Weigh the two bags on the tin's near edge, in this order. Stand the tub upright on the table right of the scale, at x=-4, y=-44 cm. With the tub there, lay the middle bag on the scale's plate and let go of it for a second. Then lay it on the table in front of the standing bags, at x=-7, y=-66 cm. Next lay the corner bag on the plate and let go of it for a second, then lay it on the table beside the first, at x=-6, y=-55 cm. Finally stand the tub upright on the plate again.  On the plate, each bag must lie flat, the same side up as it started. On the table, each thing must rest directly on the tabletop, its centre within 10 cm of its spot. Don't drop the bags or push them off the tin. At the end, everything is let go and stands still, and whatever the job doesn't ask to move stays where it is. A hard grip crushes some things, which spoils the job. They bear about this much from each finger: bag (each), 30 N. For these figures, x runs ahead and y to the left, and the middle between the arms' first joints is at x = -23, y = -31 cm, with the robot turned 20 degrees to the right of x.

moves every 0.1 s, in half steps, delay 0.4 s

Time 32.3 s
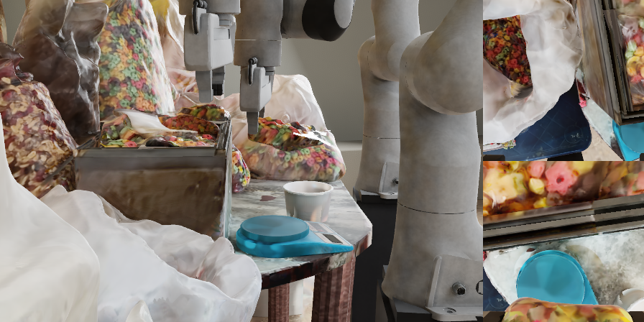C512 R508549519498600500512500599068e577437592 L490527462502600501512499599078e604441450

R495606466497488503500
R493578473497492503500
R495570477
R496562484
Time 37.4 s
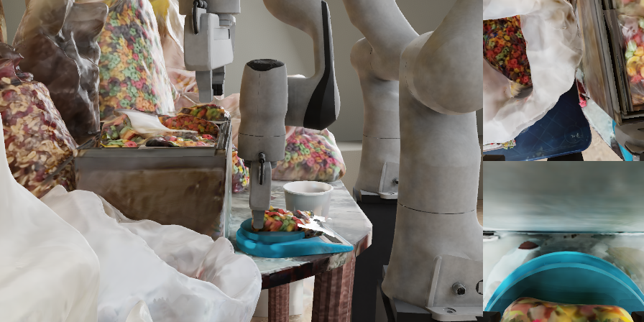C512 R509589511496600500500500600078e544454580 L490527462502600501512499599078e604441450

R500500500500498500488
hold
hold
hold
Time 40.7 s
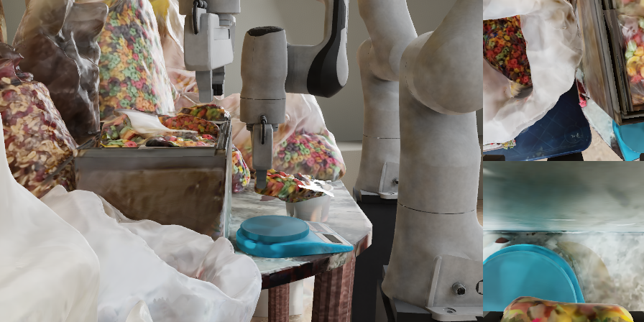C512 R511574525498600499500501600068e560442591 L490527462502600501512499599078e604441450

R509476567
R509476569501496504500
R510478574501496504500
R510478585
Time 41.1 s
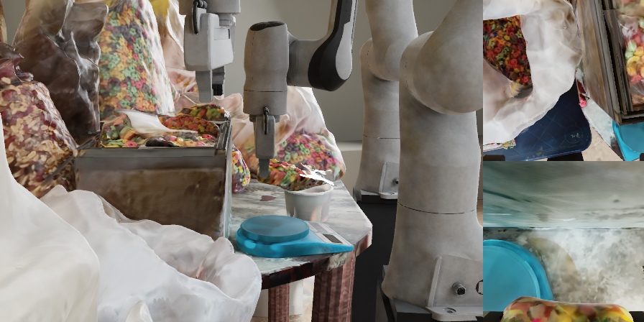C512 R512572537499600499501501600068e570438593 L490527462502600501512499599078e604441450

R505482565
R505490568
R503498569
R505506579
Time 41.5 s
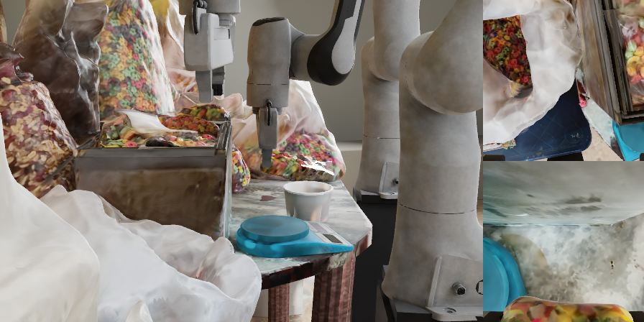C512 R514569548499600499500501600068e580436595 L490527462502600501512499599078e604441450

R502504559
R499514559
R496524562
R493534571
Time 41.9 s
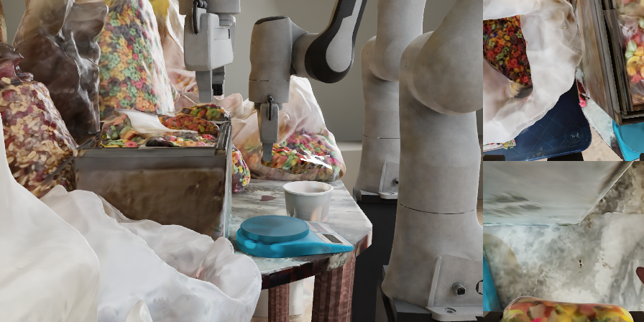C512 R514569560497600500500500600068e586435596 L490527462502600501512499599078e604441450

R494528554
R494538554
R491548554
R489558563500494497500
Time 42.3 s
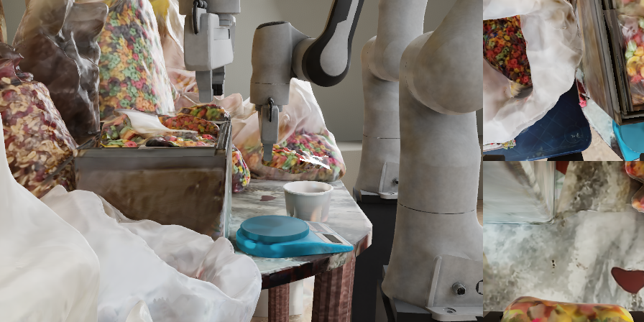C512 R515571571496600500500500600068e587435598 L490527462502600501512499599078e604441450

R489552547499494496500
R497558548497494494500
R501560550497494494500
R503564558499494496500
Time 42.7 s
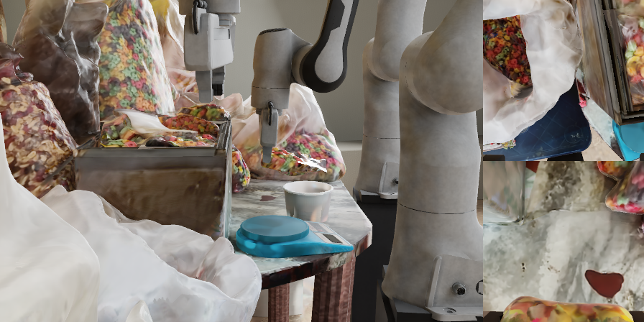C512 R515575581495600500501500600068e584435599 L490527462502600501512499599078e604441450

R504554544
R504560533
R503564520
R500564511
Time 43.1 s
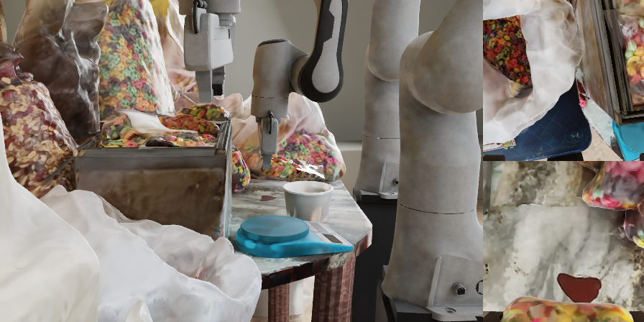C512 R515581591495600501498499600068e574436602 L490527462502600501512499599078e604441450

R496562507
R490558507
R487552507
R487546510
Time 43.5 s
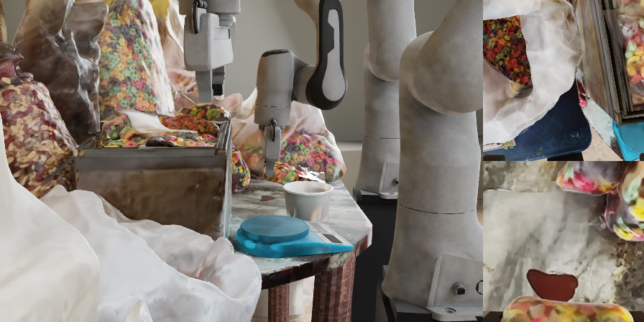C512 R517587598495600499498501600068e564438607 L490527462502600501512499599078e604441450

R487542507
R487540504
R487538501
R486538500
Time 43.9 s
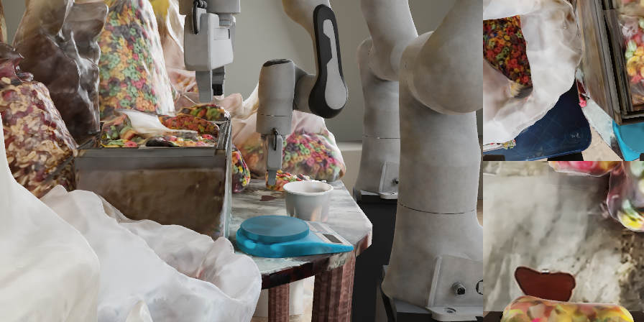C512 R518592599496600498499502600068e555442606 L490527462502600501512499599078e604441450

R487534501
R487528501
R487524501
R487520501
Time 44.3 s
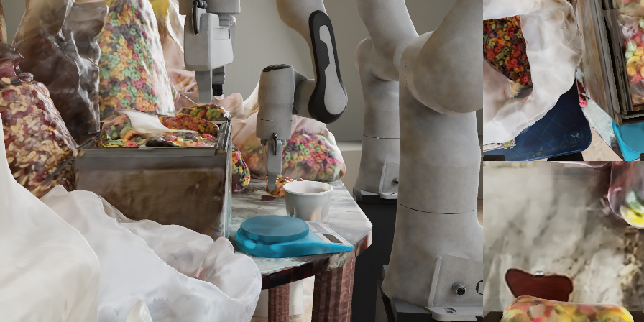C512 R518595600496600498499502600068e551444604 L490527462502600501512499599078e604441450

R487518501
R487518501
R489518500
R492516500
